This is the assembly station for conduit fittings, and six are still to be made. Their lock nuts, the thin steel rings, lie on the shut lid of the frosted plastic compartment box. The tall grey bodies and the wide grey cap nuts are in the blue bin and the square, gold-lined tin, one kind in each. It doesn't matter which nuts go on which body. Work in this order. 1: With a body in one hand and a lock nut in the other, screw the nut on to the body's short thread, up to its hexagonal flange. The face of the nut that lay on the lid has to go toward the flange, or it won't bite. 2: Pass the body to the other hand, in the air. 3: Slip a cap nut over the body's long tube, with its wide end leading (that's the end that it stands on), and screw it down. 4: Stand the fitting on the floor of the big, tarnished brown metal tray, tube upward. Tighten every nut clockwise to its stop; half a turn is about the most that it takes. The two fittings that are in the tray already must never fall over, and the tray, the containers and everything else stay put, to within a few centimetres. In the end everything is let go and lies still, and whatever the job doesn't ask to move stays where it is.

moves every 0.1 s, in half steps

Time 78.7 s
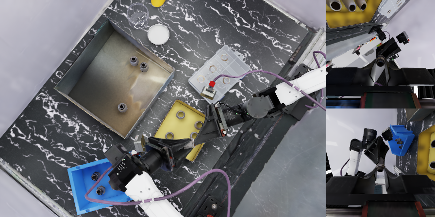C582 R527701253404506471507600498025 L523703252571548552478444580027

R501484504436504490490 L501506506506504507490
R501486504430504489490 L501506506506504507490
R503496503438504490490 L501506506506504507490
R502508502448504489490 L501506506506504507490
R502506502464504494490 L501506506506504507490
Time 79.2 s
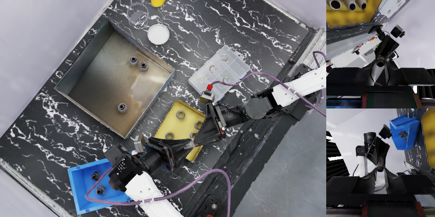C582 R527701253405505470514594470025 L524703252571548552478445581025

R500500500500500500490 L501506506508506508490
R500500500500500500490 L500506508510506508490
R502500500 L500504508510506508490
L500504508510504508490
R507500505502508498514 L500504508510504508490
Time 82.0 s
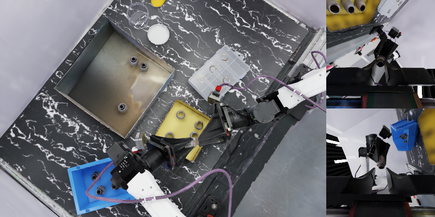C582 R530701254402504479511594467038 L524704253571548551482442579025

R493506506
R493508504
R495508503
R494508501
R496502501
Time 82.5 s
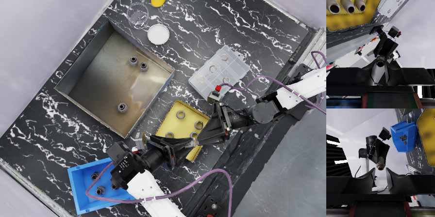C582 R529702254402504480510594467038 L524704253571548551482442579025

hold
hold
hold
hold
hold
R498500500
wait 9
R498498498
R496498499
R496498499
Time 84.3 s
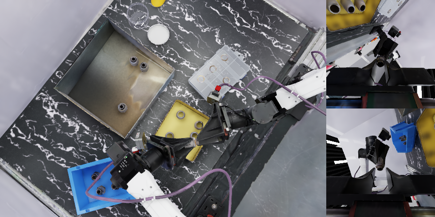C582 R529703254402504481510594467038 L524704253571548551482442579025

R498496498
R498492498
R500492498
R498492498
R498492498
R498492498
R498494500
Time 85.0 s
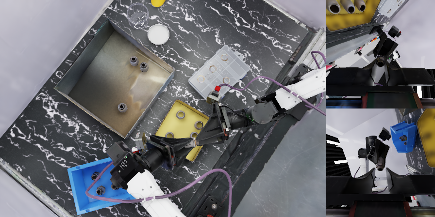C582 R529702254402504481510594467038 L524704253571548551482442579025

hold
hold
hold
R500500500500498500463
R500500500500498500463
R500500500500498500475
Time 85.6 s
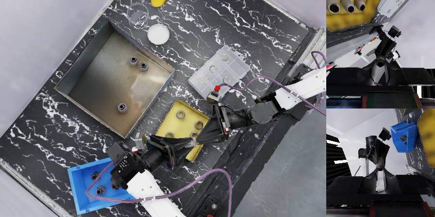C582 R529702254402504481510594467018 L524704253571548552482442579025

R502500500500500500484
R502500500500500500484
R502500500500500500484
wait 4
R504500501 L501498494500502500523
R507502505 L501496487500502500523
R527510508510502500490 L483494481501504506522
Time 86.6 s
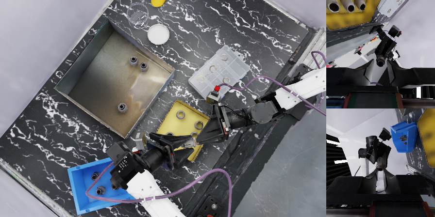C582 R529702254402504480510594467018 L525703252571548551482443580045

R546518514518504498490 L466494475505506513500
R557522516558504503490 L446524496526520558500
R557530516596506507490 L440558514541534599500
R546528514628506512490 L452580540551550634500
R542534515647508514490 L455584562560560655500
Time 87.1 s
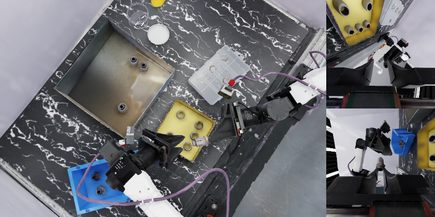C582 R538698255402500481500600503018 L518709254558563551515430570046

R537538520659508513490 L464576576561560660500
R534532521665508513490 L462574585561556658500
R532520525670504515490 L455572592559544649500
R531502526670502516490 L451562601557538643500
R531492530670498518490 L452552603557528633500
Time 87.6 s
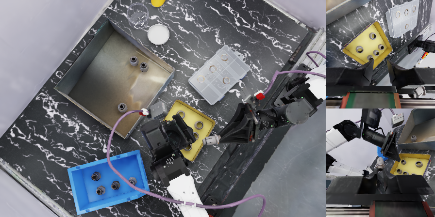C582 R545696256402503481486559580018 L522725264522580556584455531046

R532492532672496518490 L456538604557522624500
R532494534676494517490 L466532592555514606500
R534490533678492517490 L474524584552510593500
R532484534680490516490 L475524569541504562500
R530480534681488518490 L475526559531500538500
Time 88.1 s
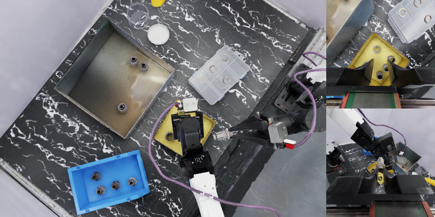C582 R552690257403508477476466591018 L525739272497573568599495510046

R526476535683486518490 L470522548521496522500
R524476533685484519490 L474528531512494516500
R521474530685482517490 L478510521511494514500
R521472528685482517490 L480494519513496513500
R520470524678480517490 L479488517513496511500
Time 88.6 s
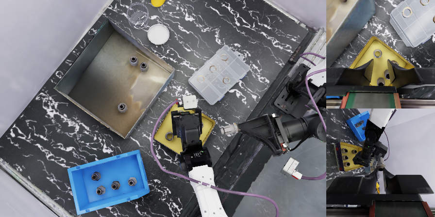C582 R556683260405519477477404514018 L524745275495572569599498510046

R519470522674480518490 L479490515513496511500
R516472517641484515490 L481490515511496512500
R515470513609488512490 L481490515511496512500
R510478510570496509490 L484490512510496510500
R507486511542500505490 L486492511510496508500
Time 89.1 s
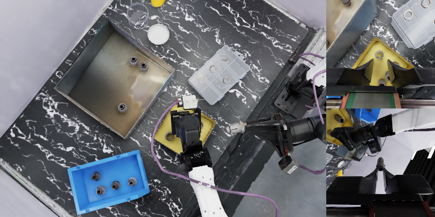C582 R559678260405526481488416447018 L523744276492570571599501511046

R505496513525504502490 L492492510507498505500
R503500512515506501490 L495492507
R503498512508506500490 L499492506
R502498510506506501490 L500496502
R502498508504506501490
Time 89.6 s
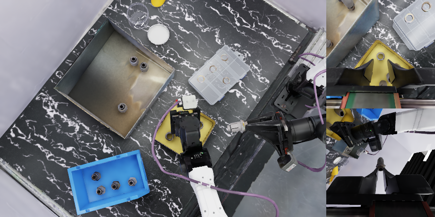C582 R559678261405527483488420441018 L522744277490568573599502512046

R501498506
hold
hold
hold
hold
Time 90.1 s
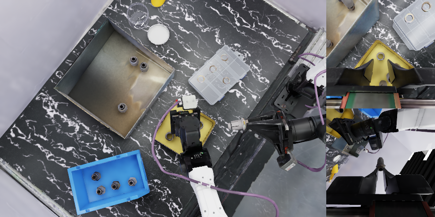C582 R559677262405526486487421440018 L522744277490568573599502512046

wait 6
L498504509504496499500
L496508517508490498500
L495518522506492499500
L495530524506494499500
L496536519
L498534517504496499500
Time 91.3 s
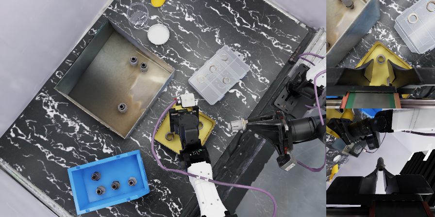C582 R559677262405526486487421440018 L521747280489568573599502513046

L498530511502496498500
L499530504
L500524500
L500518500
L502514498
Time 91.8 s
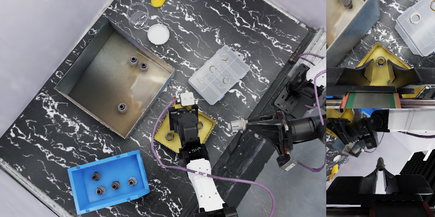C582 R559677262405526486487421440018 L521749281489567573599502513046

L501516496
L501518494
L503518493
L501516494
L500508498
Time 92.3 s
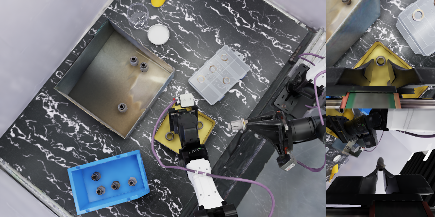C582 R559677262405526486487421440018 L521752280489568573599501514046

hold
hold
hold
hold
hold
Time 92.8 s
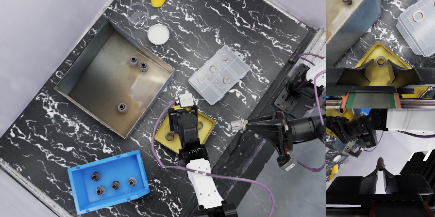C582 R559678262405526485487421440018 L521751280488567573599501515046

L502500500498500500460
L502500500498500500460
L502500500498500500464
L502500500498500500469
L502500500498500500469
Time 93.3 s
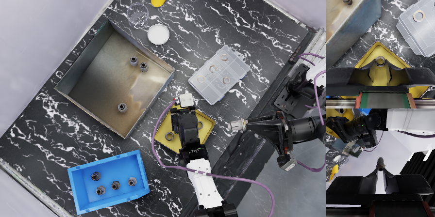C582 R559678262405526485487421441018 L521752280488567573599501515032

L502500500498500500469
L502494489493500497490
L504488481487500497490
L513464476486502491490
L522442470484502485490
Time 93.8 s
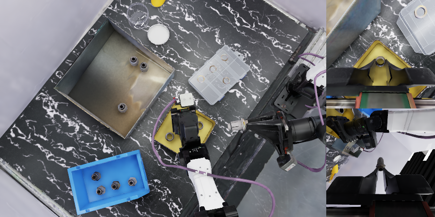C582 R559677262405526485487421441018 L521751278488572569599501516032

L541412464485494452490
L555386463486486421490
L563368455482476393490
L562364441476466376490
L564358428465460364490
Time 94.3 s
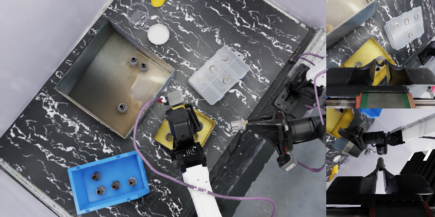C582 R559677262405526485487421441018 L527730275513575565587460529032

L568350423459458356490
L567338423453456351490
L565328426448456346490
L558330429442456345490
L551334437437458342490
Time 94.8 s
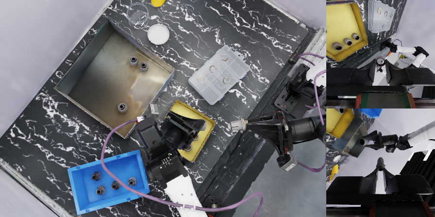C582 R559677262405526485487421441018 L532703266550564558524425562032

R497500497500498500490 L538356450440462356490
R494498491498496500490 L526372461446466371490
R481500488 L521410477468480415490
R468504487 L516442490488490456490
R466508493 L514462497499496478490
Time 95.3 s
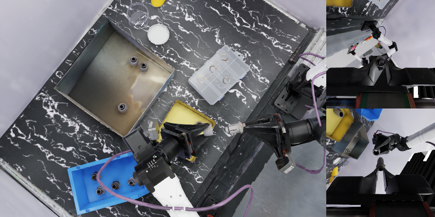C582 R557679260405527483488420442018 L535690262569547555476443579032

R468508503504502499490 L510470498503498487490
R481502504 L507470496506500488490
R489502505 L507472494508500490490
R494500501 L507472494508502490490
R495498503 L507472494508502490490
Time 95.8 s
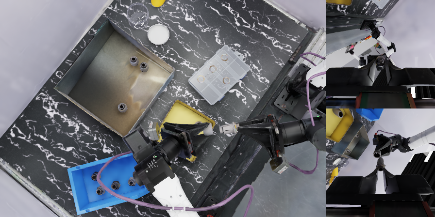C582 R554680260405527484487420442018 L535689262570546555474445579032

R495498505 L507474494508502492490
R495498505 L505478495506500492490
R497498505 L503482495505500497490
L503488495
L502494498
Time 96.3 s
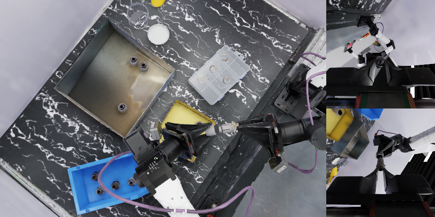C582 R554679260405527484487421440018 L536686262572541556473442577032

hold
hold
hold
hold
hold
L498504500
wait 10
R497502505507492503490
R496504509515486503490
R495504507513486503490
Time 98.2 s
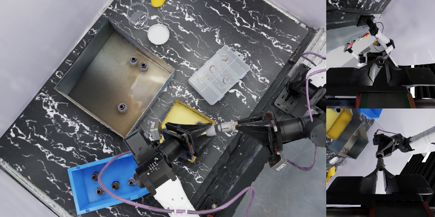C582 R553678261405527484488422439018 L536685261572541556473442577032

R500512500511488502490
R498520490508490498490
R495526489507494496490
R496526493505496497490
R497526495505498497490
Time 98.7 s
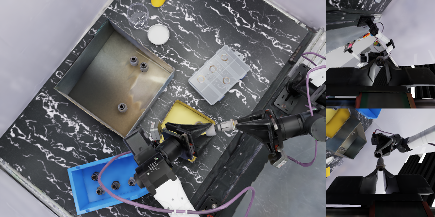C582 R552677262405526480492423437018 L536686261571542556473442577032

R499524494505498497490
R499526496505498497490
R499526496505498497490
R499524496505498497490
R500516498
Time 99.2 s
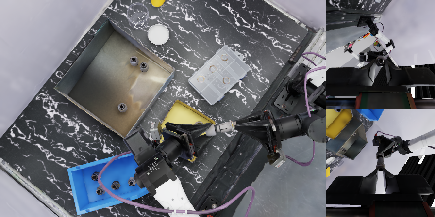C582 R552680261406527480492424435018 L536686261571542556473442577032

R500506498
hold
hold
hold
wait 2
R496500499498502502490
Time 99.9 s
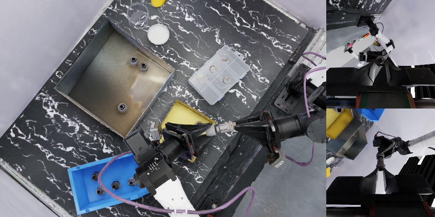C582 R552680261406527480492424435018 L536686261571542556473442577032

R491498496497502507490
R484502493
R480504494498500502490
R476500495
R476498493
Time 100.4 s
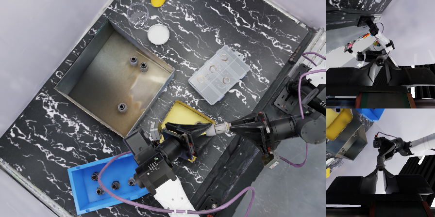C582 R549682261405526481492424435018 L536686261571542556473443577032

R475498491
R475498489
R477502491496500499490
R480502494491502498490
R480506494470508493490
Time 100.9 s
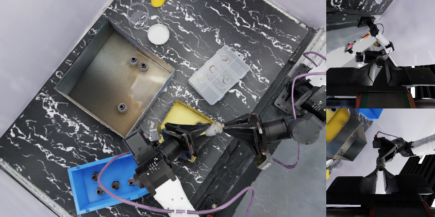C582 R545683260405525482492423437018 L536686261571543556473443577032

R479512497447514485490
R483510496415522478490 L504496501
R490510494393528473490 L506492501
R496506493380530470490 L508492498
R500506490376532469490 L510492498501504496490
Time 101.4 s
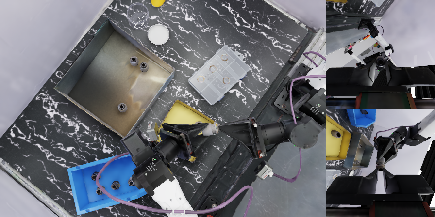C582 R543683260405524482479404482018 L534687262569544557473443577032

R499504488375532467490 L510492498
R499502488375530467490 L510492498
R499502488374530467490 L510490498
R499500488374530469490 L508490500
R499498488372528470490 L508490500
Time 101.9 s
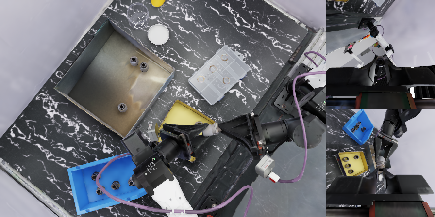C582 R542682260405525483470421553018 L534687261570544557472444578032

R499496488372528470490 L506490501
R499494486370526470490 L508490500
R501492485370526470490 L508488500
R503490487370524470490 L506490499
R503488487371524472490 L506490499
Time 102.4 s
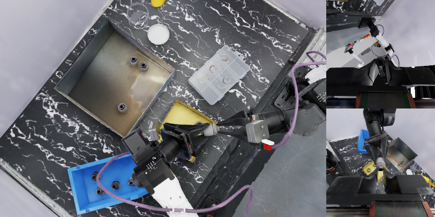C582 R541681260405525484479481596018 L535687261571543556473443578032

R504486489371524472490 L502492500
R502486489371526472490 L502494500
R500486492371526472490 L500494500
R500488492369528475490
R499490494369528475490
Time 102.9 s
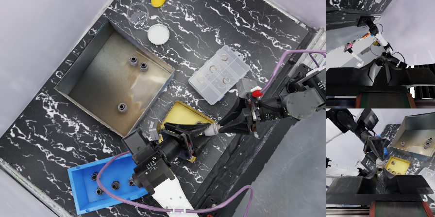C582 R541680262405526483499551586018 L535686261572542556473443577032

R497492495368530477490
R495492497368530477490 L498504500
R496492499368532477490 L498504500
R494492501368532477490 L498504500
R500500500500500500490 L497504503
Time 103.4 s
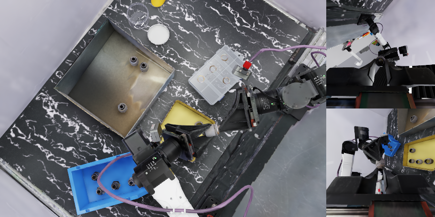C582 R541681262405527481519592535019 L536685261572542555471446579032

R500500500500500500490 L497504503505500505490
R500498500517496502490 L497504503505500505490
L496504501
L496504501
R500494498476506495490 L498504500
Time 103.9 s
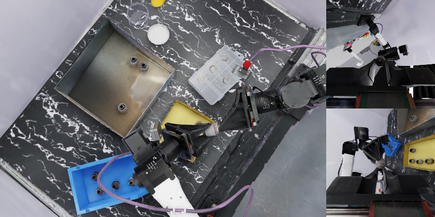C582 R541681263405526481518591537018 L536685261572542556472444578032

R499492496453512490490 L498504500
R500494498438514488490 L498504498
R500494498431516487490 L498504498
R500500500500500500490 L498504498
R500500500500500500490 L498504498
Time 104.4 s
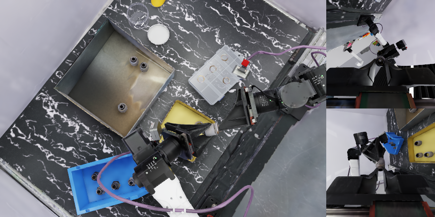C582 R541681263405527482524595518018 L536685262572541556472443578032

R500498500507498503490 L498504498
L498504498
L500504498
R509502502502500498520 L497504495
R518506506503502495520 L498506490498502500490
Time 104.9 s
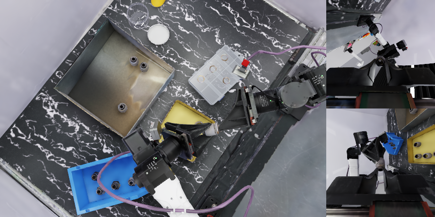C582 R541681263405527482523595520026 L536685261572541556473442577032

R537508510511498493518 L481514490499502506490
R556512514519496494500 L467520491503502512490
R555532533560486492520 L432544516513504540490
R546558549598476488520 L394566541524506568490
R528586569631466480515 L363582566532508595490
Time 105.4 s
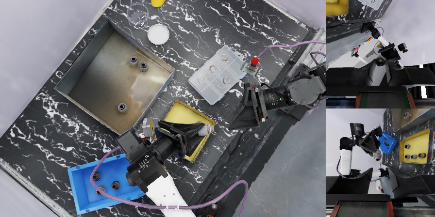C582 R548685266408534483524587544056 L529689263567546558486431571032

R519588582646456475500 L346592578536510611490
R515578591647442470500 L335592585534512620490
R517576593646430465500 L326592591532512622490
R521576592640418456500 L318590593526512623490
R523576591634408449500 L314588594522512622490
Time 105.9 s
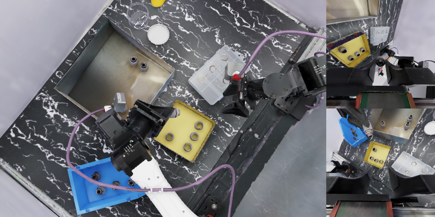C582 R548700283421561495510520597056 L506703278539565566539424552032

R524570589622398443500 L313582596516512622490
R525568591613390439500 L311576599512510622490
R526566588598382435500 L311570597507508619490
R525564584586378429500 L317566597504508616490
R525562581569374427500 L323560596501506611490
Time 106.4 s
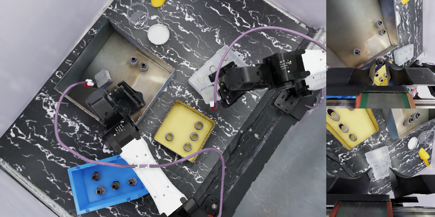C582 R549715300452588504449469580056 L480718293504573568581458541032

R524560577555372426500 L324558594500502607490
R523560573537376428500 L341556586499498595490
R521558567523380429500 L357554582501496584490
R513558558509398441500 L397564561503492559490
R508558554501414449500 L431574540506490536490
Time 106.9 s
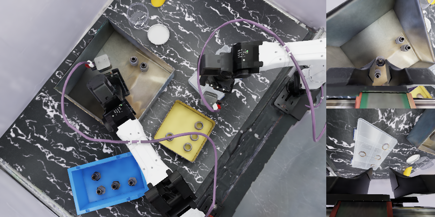C582 R549729316488599504404488526056 L462734305479570568594494535032

R507556531497448468500 L456574516503490520490
R505554513496476484500 L471580498496490509490
R515542494495492489500 L473560498494490510490
R528538489495498487500 L471540500496490509490
R528526489495498487500 L469522501496488511490
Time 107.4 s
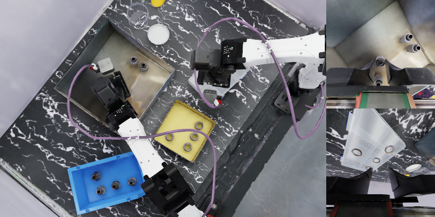C582 R548737320496600504401496512056 L462743306479570568594495535032

R526518488495498487500 L470514503498488511490
R524510488493498489500 L469516501498488511490
R524508488493498489500 L471516500498490509490
R524508488495498489500 L475516500498490509490
R526508490495500489500 L481514498497492505490
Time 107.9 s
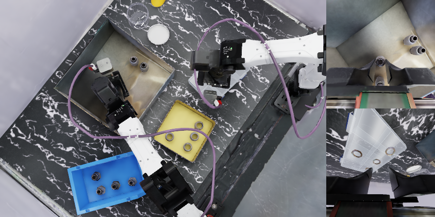C582 R548738320496600503401496512056 L459745306474570567593498537032

R525508492495500489500 L487504499499494504490
R521506493496500491500 L492496500
R517502494498500492500 L496492501
R512502497 L500494500
R508500498 L502494500
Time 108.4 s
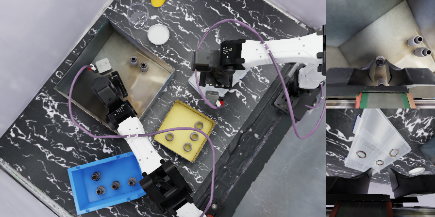C582 R551739319500600501401500512056 L458745306472570566592501539032

L502496500
L502496500
L502496500
L502496500
L502496500
L502496500
L502496500
L502496500
L502496500
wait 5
L498504502
L497510505502500502490
L497520505
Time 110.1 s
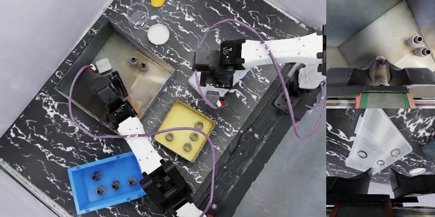C582 R551739319501600501401501512056 L458746306472569566592500539032

L498530502
L498530502
L498528502500500500490
L500528500
L502530498
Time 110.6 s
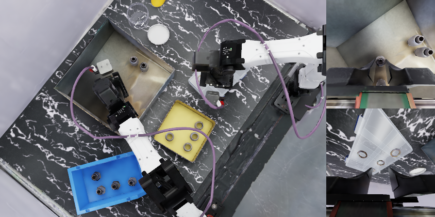C582 R551739319501600501401501512056 L458747306471568567592500539032

L503530495493500497520
L505530493491500496520
L510508481488500494519
L516486470488500492500
L520450461488502492500
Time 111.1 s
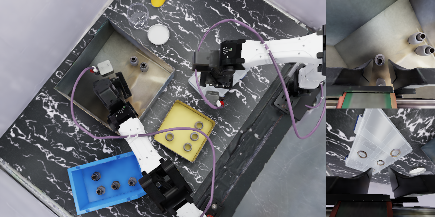C582 R551739319501600501401501512056 L459748304473571565592500539050

L523412458491504496500
L511392432494508499490
L497392406492510502490
L479416371488510503492
L466446344484508500500
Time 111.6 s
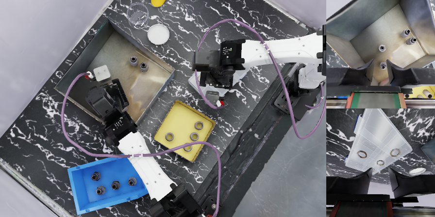C582 R551739319501600501401501512056 L459728292474570566593501536041

L465468329481506498500
L471476328481506498500
L475476329486504501500
L476474331488504503500
L474478334491500506500
